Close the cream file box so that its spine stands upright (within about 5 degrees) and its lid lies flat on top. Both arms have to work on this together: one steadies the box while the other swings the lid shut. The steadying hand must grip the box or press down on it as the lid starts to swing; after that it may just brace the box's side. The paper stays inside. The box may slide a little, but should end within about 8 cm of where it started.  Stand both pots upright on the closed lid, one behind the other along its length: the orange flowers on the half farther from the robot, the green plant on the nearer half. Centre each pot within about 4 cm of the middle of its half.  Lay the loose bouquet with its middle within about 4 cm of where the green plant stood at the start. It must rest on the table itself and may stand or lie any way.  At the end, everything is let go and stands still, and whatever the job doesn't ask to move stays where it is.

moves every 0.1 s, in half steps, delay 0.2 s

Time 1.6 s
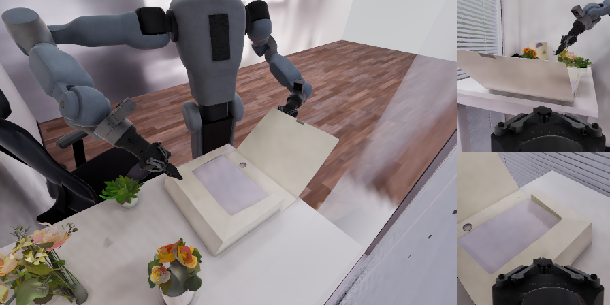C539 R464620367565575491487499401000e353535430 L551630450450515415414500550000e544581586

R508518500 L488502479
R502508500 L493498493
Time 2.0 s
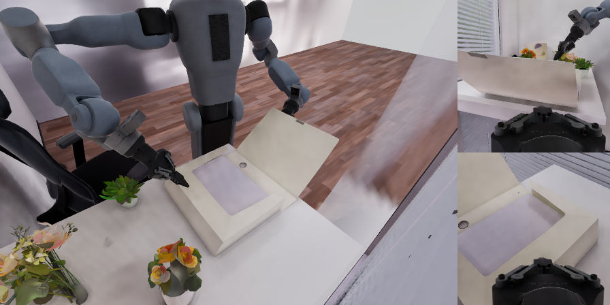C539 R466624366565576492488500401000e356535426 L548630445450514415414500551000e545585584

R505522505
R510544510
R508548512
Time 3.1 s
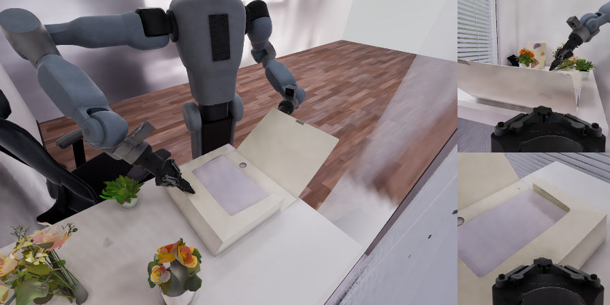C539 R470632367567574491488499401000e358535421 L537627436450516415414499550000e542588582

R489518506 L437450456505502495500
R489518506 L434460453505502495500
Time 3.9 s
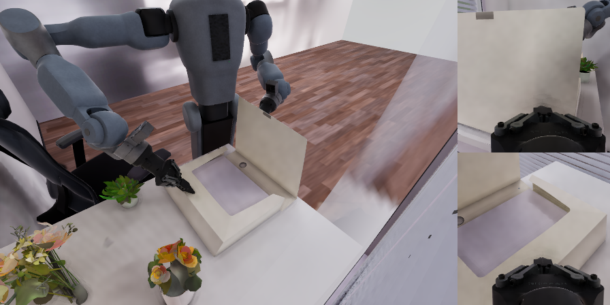C539 R470632367567574491488499401000e358535421 L513623418452528417413500550000e541599572

R489518506 L445492457505500497500
R491518506 L444490461504500499500
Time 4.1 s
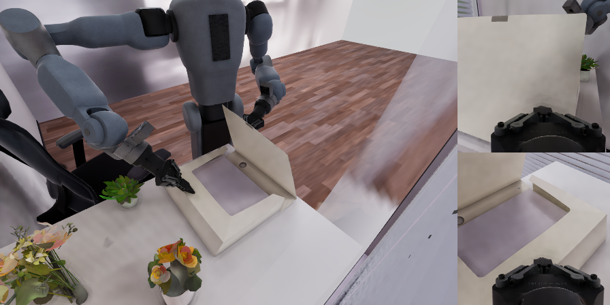C539 R470632367566574491488499401000e358535421 L509623415452531418413501550000e540603569

R491518506 L446498463505502497500
R489518506 L453502469
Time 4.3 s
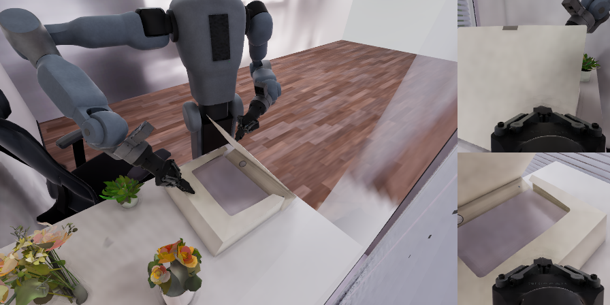C539 R470632367566574491488499401000e358535421 L502622410453533418413501550000e538608563

R488518508 L460504472502502498500
R487500506 L493508495
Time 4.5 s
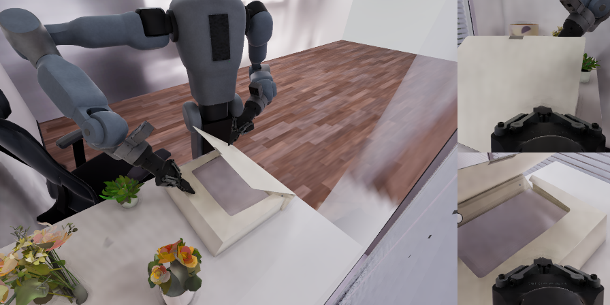C539 R470632367567574491488499401000e358535421 L498622407453534418414501550000e537610560

R487482506 L520504514
R466482485 L552510538
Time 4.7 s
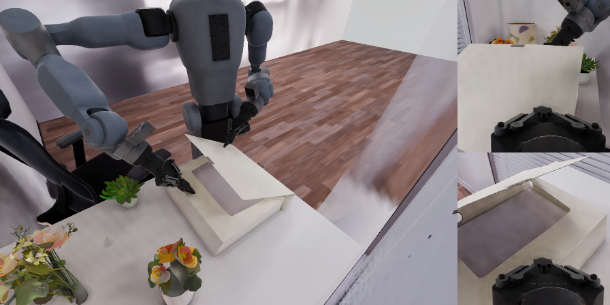C539 R469632367566575491488499401000e358535422 L496622406453534419414501551000e537611558

R456482465 L568512551
R448508454 L582532560
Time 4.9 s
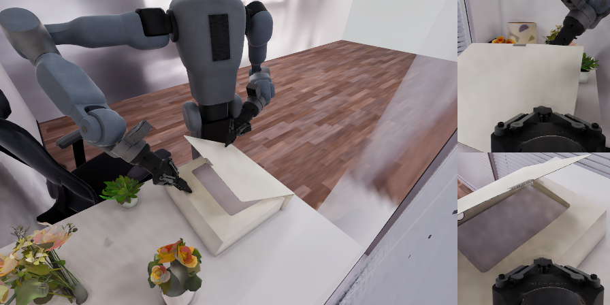C539 R465630367565576493488501401000e357535424 L502623410452534419414500551000e539607563

R454528461 L586546563500498500500
R478546486 L559576544500498502500
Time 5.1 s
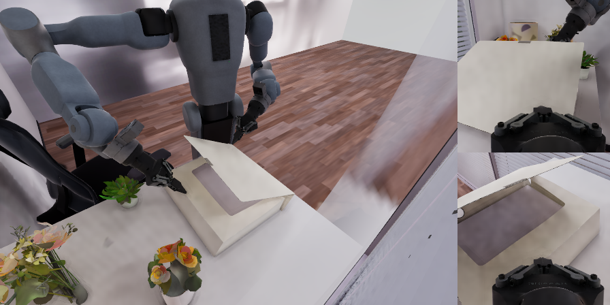C539 R462630363565575492488500401000e357535424 L508624415452533419414501551000e541603568

R498552502 L530594522
R517532515 L494572497502500502500
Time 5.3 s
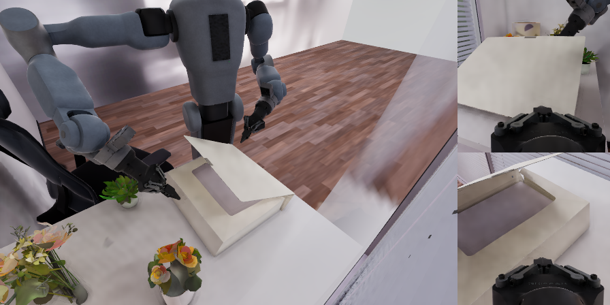C539 R459634360565575491487499401000e357535423 L515630419453532418414501551000e542599572

R523516521 L471542480
R521504518 L464504473
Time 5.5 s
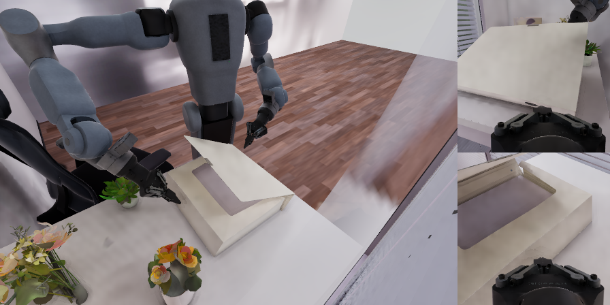C539 R460638361565576491487499401000e358535421 L515638420453533418414500550000e541600572

R512502514 L470488476
R504502509 L472480478
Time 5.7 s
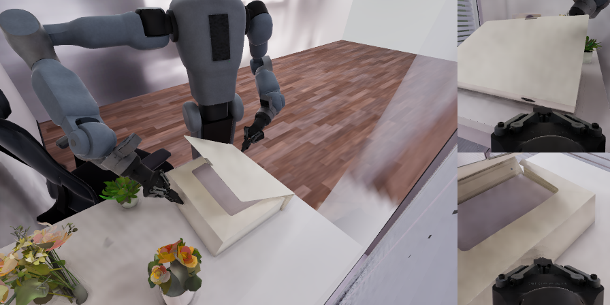C539 R462638363565576491487499401000e359535421 L511639417452533418414500550000e539602569

R506502509 L468474476
R506502509 L468476478
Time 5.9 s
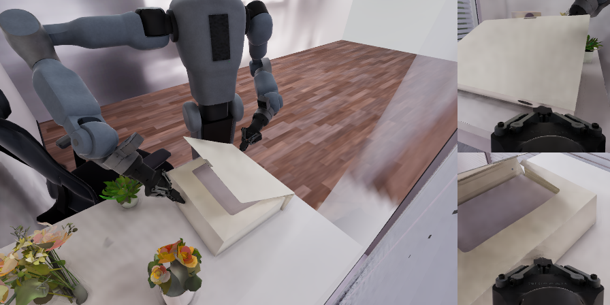C539 R462638363565576491487499401000e359535421 L509638415453533418413500550000e539604568

R504502509 L470480478
R504502509 L473486481
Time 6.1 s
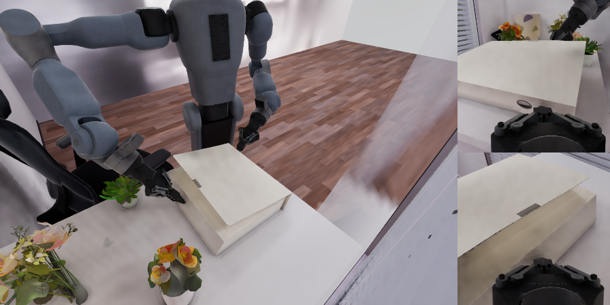C539 R462638363565576491487499401000e359535421 L506636413453533418414500550000e538605566

R504502509 L473486483
R504502511 L482486488
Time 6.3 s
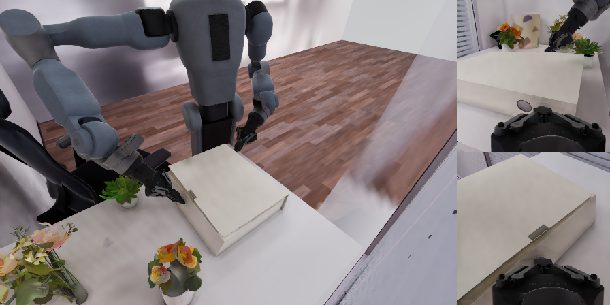C539 R462638362565576490486499401000e359535421 L504636411453534418413500550000e537607565

R504502511 L491490496
R504502511 L492492499
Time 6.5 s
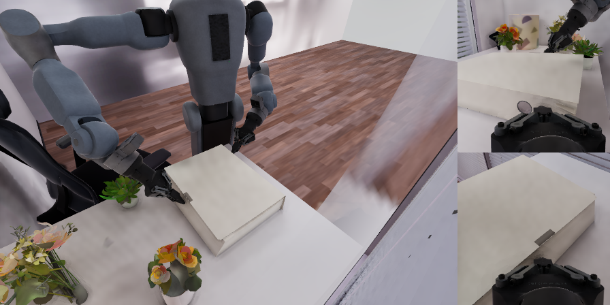C539 R462638362565576490486499401000e359535421 L503636410453533418413500550000e536607564

R504502511 L492492499
R504502511 L492492499
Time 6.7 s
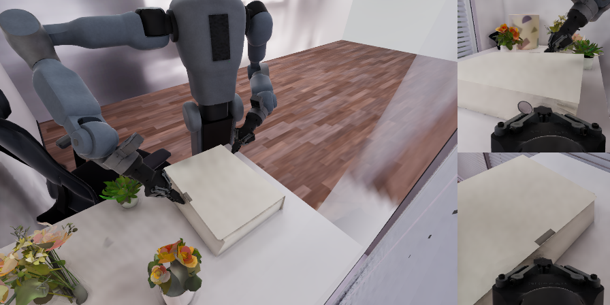C539 R462638362565576491487499401000e359535421 L503635410453533418413500550000e536607564

R504502511 L492492499
R504502511 L492492499
R504502511 L492492499
R504502511 L492492499
R504502511 L492492499
R504502511 L492492499
R504502511 L492492499
R504502511 L492492499
R493492503 L505486507
R481482492 L517482517
R466476453499508496534 L534468537498500500521
R456474410495522493534 L543462551498500498521
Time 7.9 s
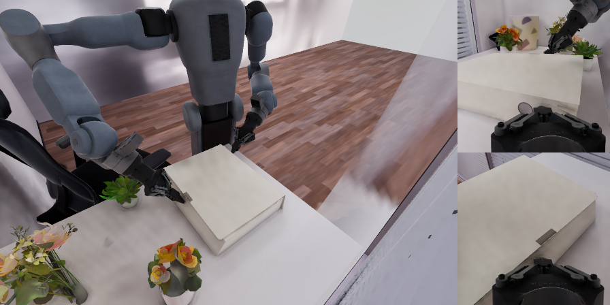C539 R461636363565575493488501401003e358535422 L505633412452532418414500550002e537605566

R455490384494532489540 L538444558498500500540
R460506368493538484540 L530438558500500500540
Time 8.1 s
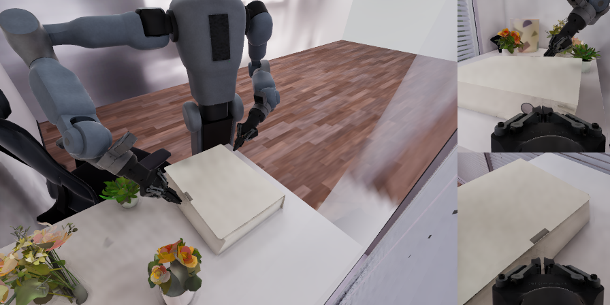C539 R457634354567573486479501402031e358535422 L509628418452532418413500550021e539601571

R456518368492540480540 L526434558500500498540
R451518371488538477540 L524436555500502498540
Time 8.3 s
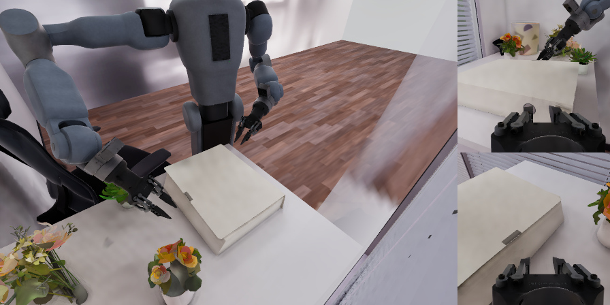C539 R456634344569569478470500405049e359535420 L511624422452532418413500550042e539596576

R459524380488532479539 L518450544498502500540
R472528387486526479526 L514464531498500498535
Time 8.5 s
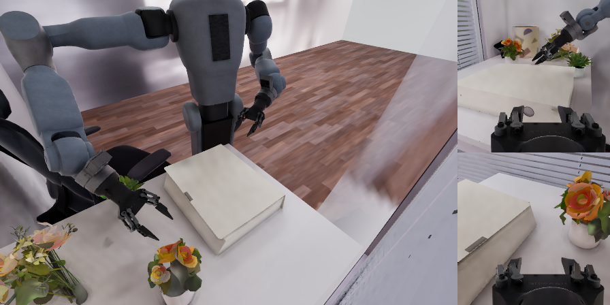C539 R453636329572559464455500411083e363537415 L514616429452532418414500550075e540589582

R495526420490516488513 L507484518500500498521
R504524448494508497500e543504455 L501492506500500500509
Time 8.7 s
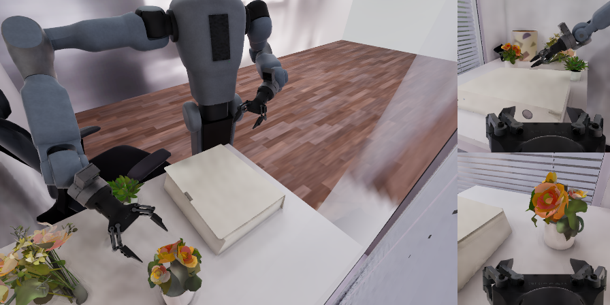C539 R452639320574552457449500414102e367540410 L515613431453532418414500550098e539586584

R508504471e528494471
R497500485
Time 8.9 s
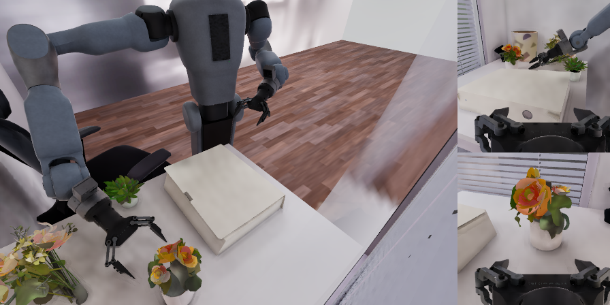C539 R454640317574550455447501415103e370541407 L515613432452532418414500550103e539585585

R488496490
R492496490
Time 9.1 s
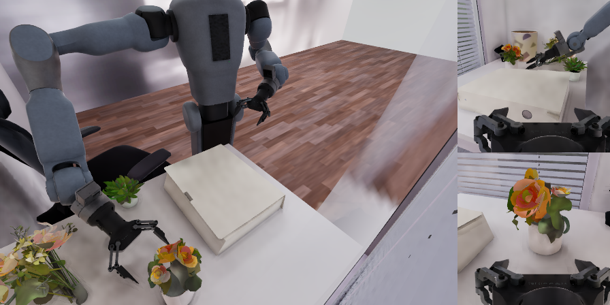C539 R454641316574550455448500415103e372540405 L515613432452532418414500550103e539585585

R492498490
R492498490
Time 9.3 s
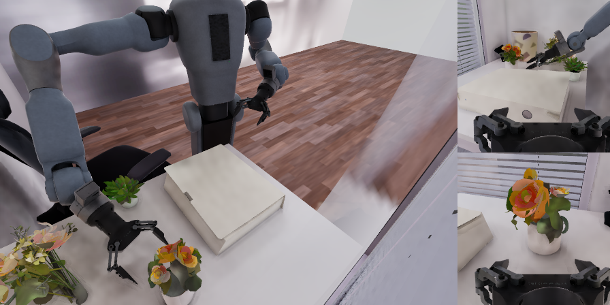C539 R454641316574550455448500415103e372540405 L515613432452532418413500550103e539585585

R495498495
R496498497
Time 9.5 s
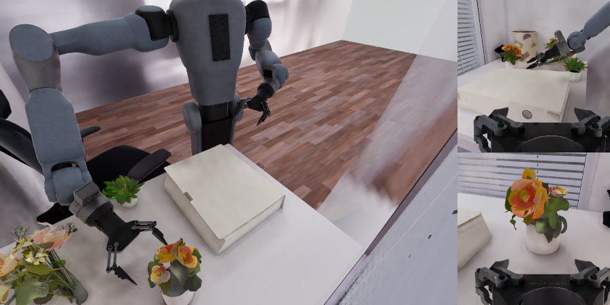C539 R454641315573550454447500415103e372540405 L515613432453532418413500550103e539585585

hold
hold
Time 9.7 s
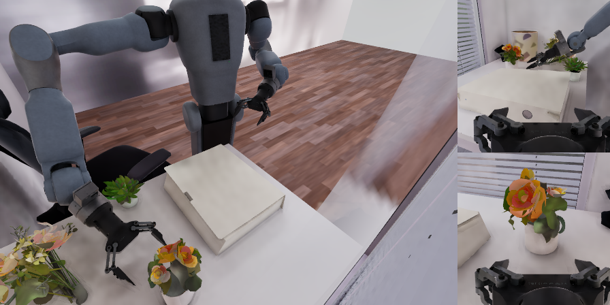C539 R453641315573550454447499415103e372540405 L515613432453532418413500550103e539585585

hold
R514502490
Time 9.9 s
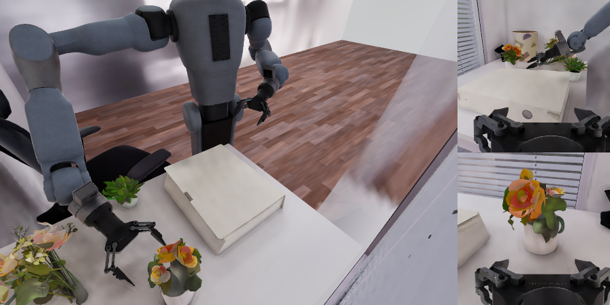C539 R453641315573550454447499415103e372540405 L515613432452532418413500550103e539585585

R530502481
R555506468
R567508458
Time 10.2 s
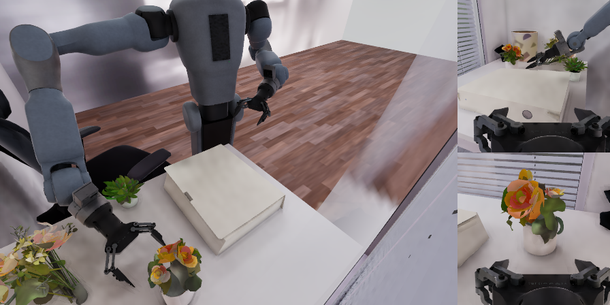C539 R456641313573550454447499415103e374541403 L515613432452532418413500550103e539585585

R562508461e561502455
R551508465e556498460
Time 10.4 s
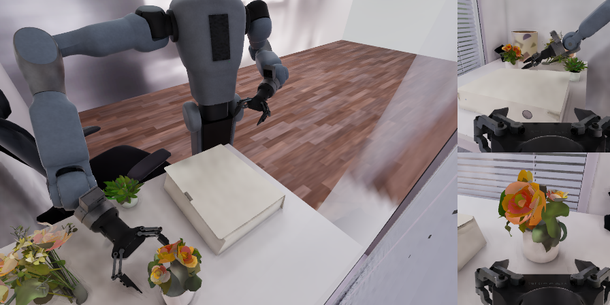C539 R463642309573550454447499415103e379542399 L515613432452532418413500550103e539585585

R535508474
R528504479
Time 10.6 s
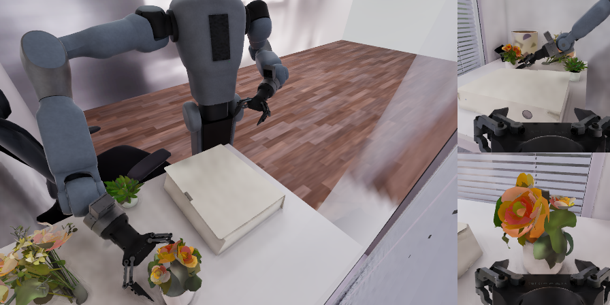C539 R468642306573550454447500415103e384542396 L515613432452532418413500550103e539585585

R512504488500502500460
R505502495500500500460
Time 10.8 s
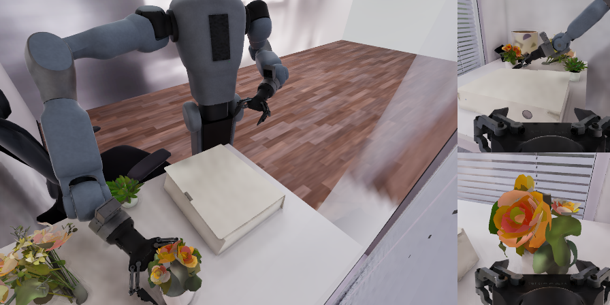C539 R471643304573550454447499415099e387543393 L515613432452532418413500550103e539585585

R502502500500500500460
R502500500500500500460
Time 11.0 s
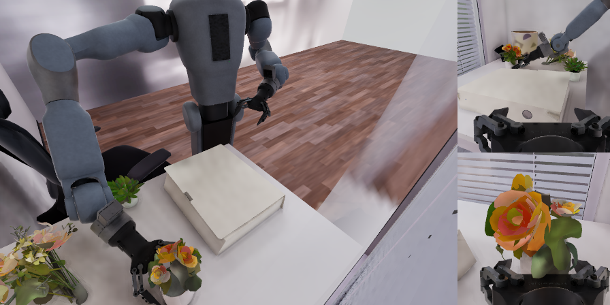C539 R471643303573550453447499416075e388543393 L515613432452532418413500550103e539585585

R504500501500500500460
R504500501502500500460
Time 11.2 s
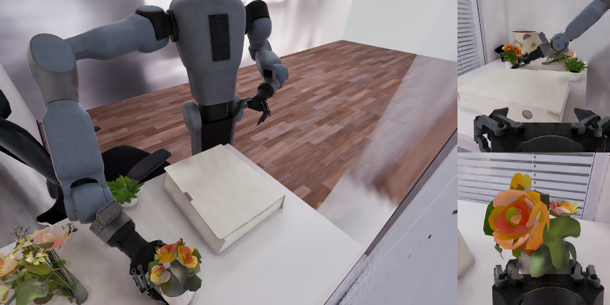C539 R471643303573550453446499416068e388543393 L515613432452532418413500550103e539585585

R504500501500500500460
R505490505
